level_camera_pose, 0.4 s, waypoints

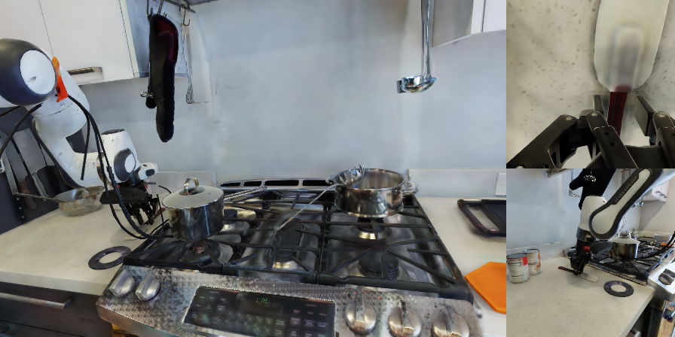R -423 422 973, 3 97 24, -99 0 13, 36. Camera 438, -3 26 96, 100 10 0
R394605493503597524401500513036

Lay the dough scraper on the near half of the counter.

R395606494503597526401500513036
